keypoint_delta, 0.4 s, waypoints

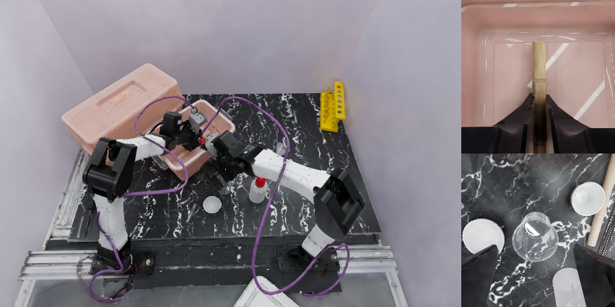R -11 787 417, -39 85 35, 67 0 74, 83. L -119 864 617, 60 59 55, 68 0 -74, 12. Camera 897, 1 84 54, 100 -2 0

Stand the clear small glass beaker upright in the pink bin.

R499516499504501502498501496 L501498500490501510507500492
